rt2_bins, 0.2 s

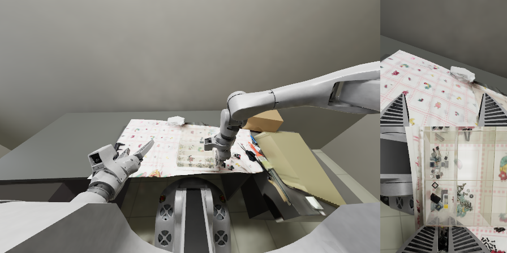R 216 -136 17, -1 0 -100, 100 -3 -1, 13. L 209 261 189, 92 1 -38, 14 -94 32, 119. Base. Camera -108 26 597, 75 0 -66, 0 -100 1

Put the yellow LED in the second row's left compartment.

0 123 127 126 128 129 128 225 128 128 128 128 128 128 2 128 128 128
